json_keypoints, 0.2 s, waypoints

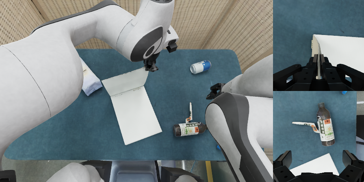R 331 -249 306, 1 0 -100, -100 0 -1, 85. L 505 -1 291, 2 1 -100, -88 -48 -2, 4. Camera 170 19 846, 37 3 -93, 9 -100 1
{"right": {"points": [329.9, -249.1, 426.5, 383.7, -249.1, 307.1, 278.8, -249.2, 305.9]}, "left": {"points": [502.2, -2.3, 411.1, 494.2, -7.2, 290.9, 515.3, 4.4, 291.5]}}

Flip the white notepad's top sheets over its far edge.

{"left": {"points": [529.7, 10.4, 413.6, 520.5, 5.7, 293.6, 538.0, 15.4, 293.6]}}
